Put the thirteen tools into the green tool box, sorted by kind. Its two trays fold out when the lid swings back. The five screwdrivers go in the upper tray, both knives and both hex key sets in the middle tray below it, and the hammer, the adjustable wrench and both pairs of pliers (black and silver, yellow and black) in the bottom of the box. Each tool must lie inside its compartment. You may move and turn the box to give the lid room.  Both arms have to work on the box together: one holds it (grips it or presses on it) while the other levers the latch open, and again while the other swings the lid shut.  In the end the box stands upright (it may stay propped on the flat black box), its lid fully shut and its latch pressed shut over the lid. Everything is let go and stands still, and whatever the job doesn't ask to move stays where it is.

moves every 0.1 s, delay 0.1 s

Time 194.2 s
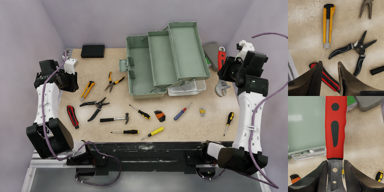C561 R585663371497557582598516493026 L408701372516577561597500475028

R470474497501512502490
R487481498501513500490
R487483504502513499490
R484487508501512499490
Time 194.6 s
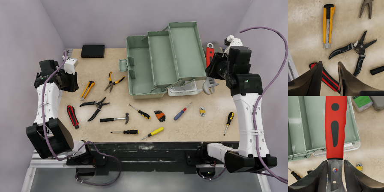C561 R573657369495557582598519492026 L408701372516577561597500475028

R474487511501510498490
R481487510502509499490
R482489510503509499490
R483490511504510498490
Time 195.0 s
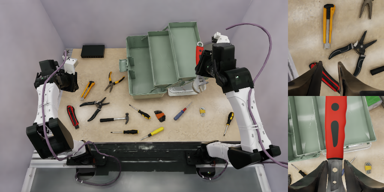C561 R561657370494558581598519493026 L408701372516577561597500475028

R476490514504510497490
R481490513504508498490
R481493515504509498490
R483495516504509498490
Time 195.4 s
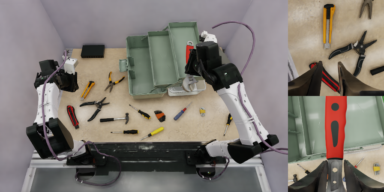C561 R550658372494559580598518495026 L408701372516577561597500475028

R476495518505509497490
R481494516505507498490
R480496517504507498490
R481496520505508498490
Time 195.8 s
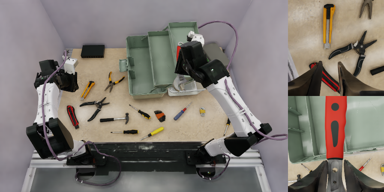C561 R540661374493561579599516496026 L408701372516577561597500475028

R475496523506508497490
R482496519506507497490
R480500520506506497490
R481500522506506497490
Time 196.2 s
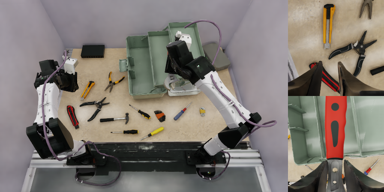C561 R530665377493563577599514498026 L408701372516577561597500475028

R476499526507506497490
R482496523508506498490
R479500522507505498490
R480502522506505498490
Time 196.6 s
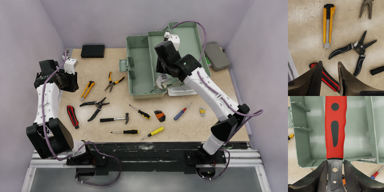C561 R521670381492564577599512500026 L408701372516577561597500475028

R475504526506504497490
R483501525507505497490
R483505524506505497490
R482505523506504496490
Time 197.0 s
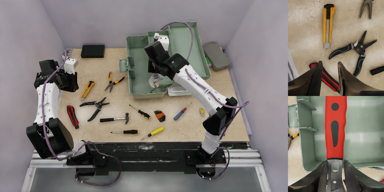C561 R512676386492565575599510503026 L408701372516577561597500475028

R477506526506503496490
R483502524507503497490
R484507523506502496490
R486509523505502495477
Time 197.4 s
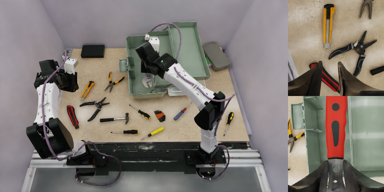C561 R504682390490566574599509505023 L408701372516577561597500475028

R481509526506500496477
R484506524506501496477
R487506521505501496490
R489502517505500496490
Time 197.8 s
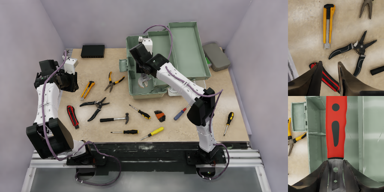C561 R498690395491567573600506508023 L408701372516577561597500475028

R490498516505500497490
R493498515505501497490
R494497514505501497490
R496497512505502497490
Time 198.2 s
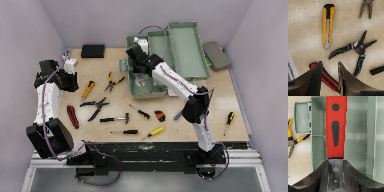C561 R494693398489568573599505510023 L408701372516577561597500475028

R497496511505502497490
R498494510505502497490
R498494511505502498490
R498494511504502498490
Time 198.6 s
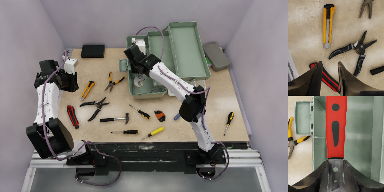C561 R492695399489568573599504512023 L408701372516577561597500475028

R500493509504502498490
R502492508505502497490
R506492505504503497490
R507491505504503497490
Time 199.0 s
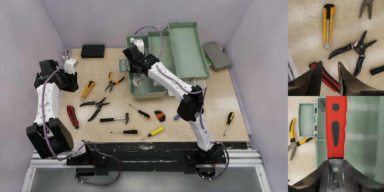C561 R490696400487568572599505513023 L408701372516577561597500475028

R507491505504503497490
R507491505504503497490
R506491505504503497490
R506492505504504497490
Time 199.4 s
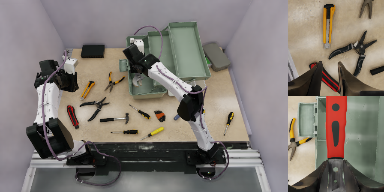C561 R490695401487567573599504513023 L408701372516577561597500475028

R506494504503503497490
R505500502501503497490
R504505499
R502506498
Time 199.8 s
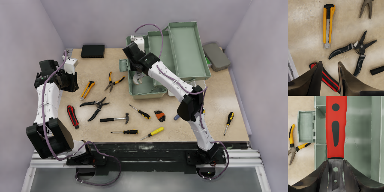C561 R491692402491565576599502510023 L408701372516577561597500475028

R500504498
R499501499
hold
hold
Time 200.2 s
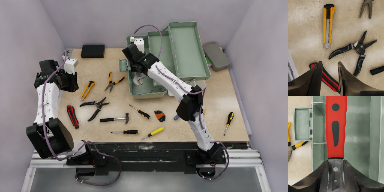C561 R492694402492566575599500510023 L408701372516577561597500475028

hold
hold
hold
hold
hold
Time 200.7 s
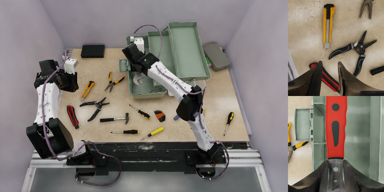C561 R492693402492565575599501510023 L408701372516577561597500475028

hold
R499514501
R499527502
R499540504
R500542503
R497532506503499503490
R494525509506499506490
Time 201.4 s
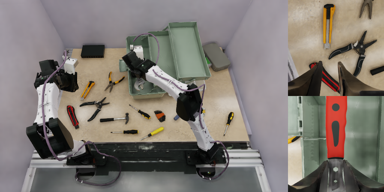C561 R492711401495570572599496510023 L408701372516577561597500475028

R493524510506499506490
R495526510505499505490
R496528510505499504490
R497534511504499504490
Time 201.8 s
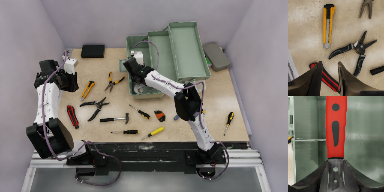C561 R491719402493567574600499510023 L408701372516577561597500475028

R499542510502499502490
R500547509
R501542508
R502533506
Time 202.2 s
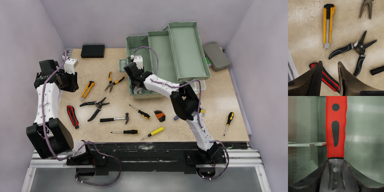C561 R490731404493566575600500509023 L408701372516577561597500475028

R502519504501498501515
R502509503501498501515
R503505502500498501514
R506508498
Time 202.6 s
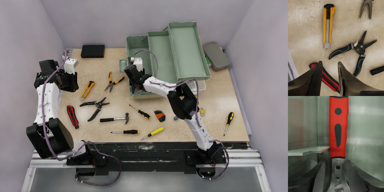C561 R489732407492563577600502509036 L408701372516577561597500475028

R506492493497498499500
R507474489496498498500
R507455487496498498500
R508438485496498499500
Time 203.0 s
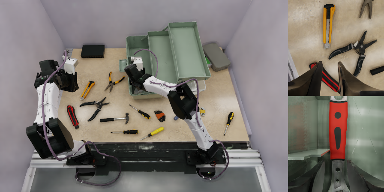C561 R489729407492563577600502509036 L408701372516577561597500475028

R509430483496498499500
R511434480495498497500
R512445477493499495500
R514455474491499493500
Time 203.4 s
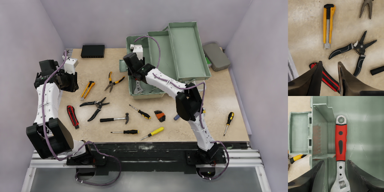C561 R488703408488557581599507510036 L408701372516577561597500475028

R518466463489495491500
R518473453488490489500
R518491441487485487509
R514499436487481488509
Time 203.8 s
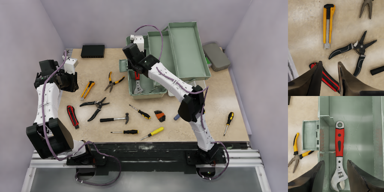C561 R490688402488559580599504512038 L408701372516577561597500475028

R512507434488479489507
R509517435488478490506
R506525438489478491506
R503529440490478492505
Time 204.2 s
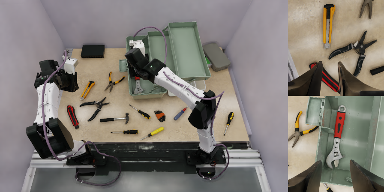C561 R493686385479564574596499528049 L408701372516577561597500475028

R501524456492482494500
R501525458493482496505
R501527458493482497505
R504535450492480496500
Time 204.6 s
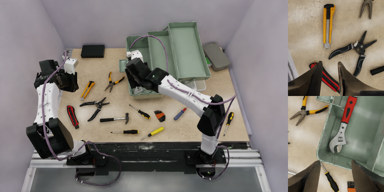C561 R492691374471567568591497542054 L408701372516577561597500475028

R503528460493483496500
R501530461494482498500
R502535462495481498500
R506545455494479497500
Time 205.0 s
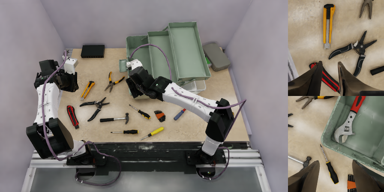C561 R493696365463569563585497553054 L408701372516577561597500475028

R505537464494483497500
R502537468495481499500
R503540471496480500500
R508549468495479499500
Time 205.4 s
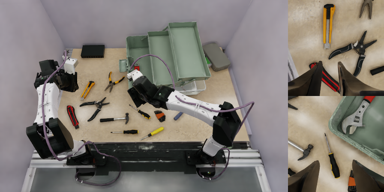C561 R494705357455569557577497564054 L408701372516577561597500475028

R507541471495482498500
R505535478496483500500
R504530483497484501500
R508532483496485500500
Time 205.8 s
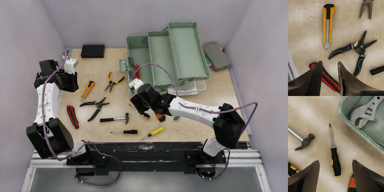C561 R495713352449570550569497573054 L408701372516577561597500475028

R510531485496487499500
R510528487496489499500
R510526487496490499500
R510525487495491499500
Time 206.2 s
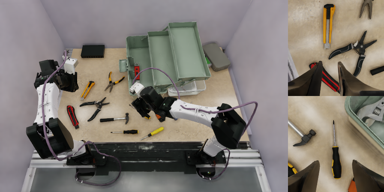C561 R496718351445569547563498577054 L408701372516577561597500475028

R511524487495491498500
R512525486495491498500
R512526485495491497500
R512525485494492497500
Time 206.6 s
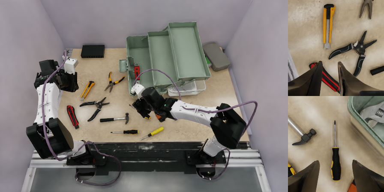C561 R496720351442568545560498580054 L408701372516577561597500475028

R511521486494494497500
R511520487494495497500
R512520486494495497500
R512521486494495496500
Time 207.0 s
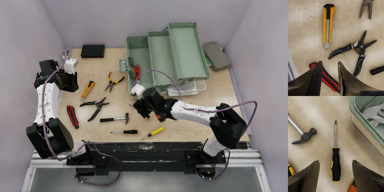C561 R496720352441567545559498581054 L408701372516577561597500475028

R513521486494495496500
R511518487494496496500
R507511491496497498500
R503504494497498499500
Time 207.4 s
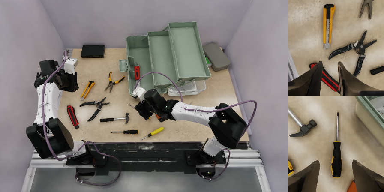C561 R498725349441570540556500583054 L408701372516577561597500475028

R502502496
R502501498
hold
hold
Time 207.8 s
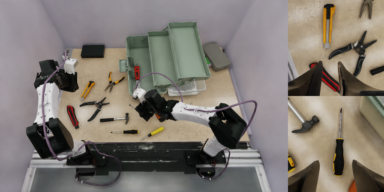C561 R499726348441571538555501584054 L408701372516577561597500475028

hold
hold
R503514502500504500500
R505528504501506500500
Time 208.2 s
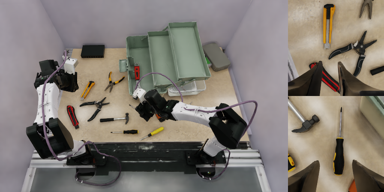C561 R499726348441572538555501584054 L408701372516577561597500475028

R505535504501506500500
R500536506501505500500
R495532509501505501500
R493529509502504502500
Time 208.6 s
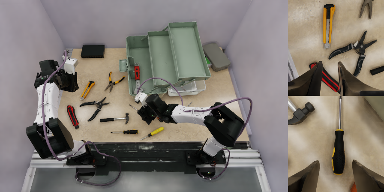C561 R501736347444574538557501582054 L408701372516577561597500475028

R494524508502503503500
R495520507502503503500
R495512506502503502500
R495507506502503502500
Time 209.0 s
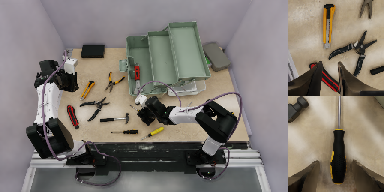C561 R501742347443573539557501582054 L408701372516577561597500475028

R496506505501503502500
R497506504
R498507503500502500460
R499508503500502500460
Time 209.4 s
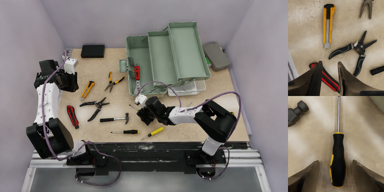C561 R500741348442571540558501582045 L408701372516577561597500475028

R499508502500502500460
R500506501499502499474
R501506500499501499474
R502506499499501498474
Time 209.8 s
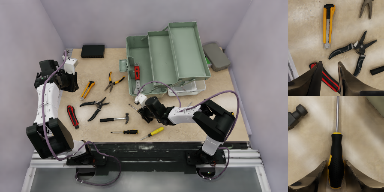C561 R499741349442570541559501581026 L408701372516577561597500475028

R503486497
R505467495
R512448485500500497490
R516429477502499498490
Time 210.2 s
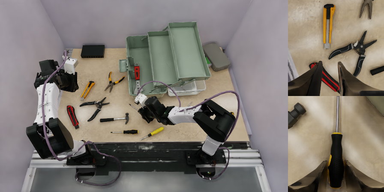C561 R502740348445573540560500580026 L408701372516577561597500475028

R518416474506499500490
R520415474506499500490
R527421479505501499490
R534427484504503497490
